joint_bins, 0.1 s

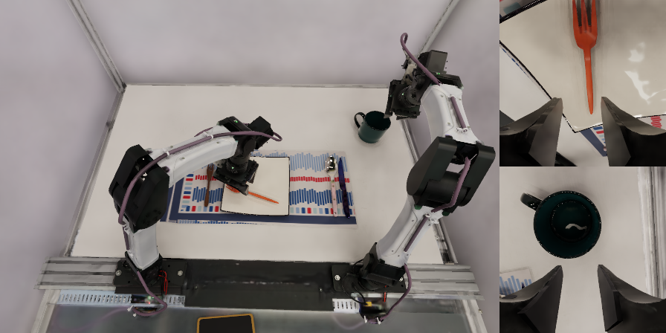R joints -14 113 104 -47 -2 -4, 471 -419 161, 56 -10 -82, -17 -99 1, 35. L joints -45 109 87 -65 -7 -110, 248 42 84, 1 10 -100, 92 -39 -3, 37. Camera -124 16 842, 50 2 -87, 2 -100 -1

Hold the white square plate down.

126 138 141 126 128 127 108 128 128 128 128 128 128 112
